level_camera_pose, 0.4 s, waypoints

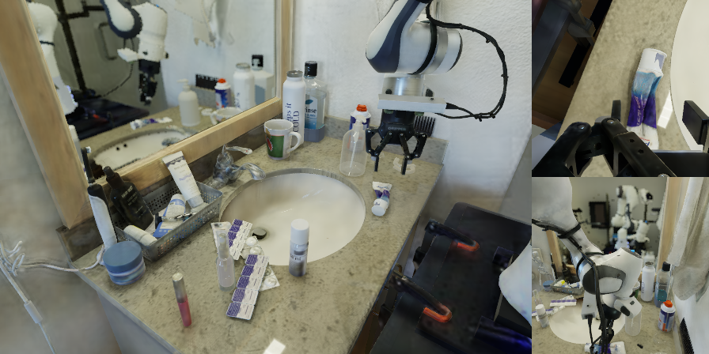R 299 415 712, -8 95 -31, -97 -1 24, 60. Camera 511, -1 52 85, 100 1 0
R575604428492595469403499524060

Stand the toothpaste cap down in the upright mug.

R577604431493593465402500520060
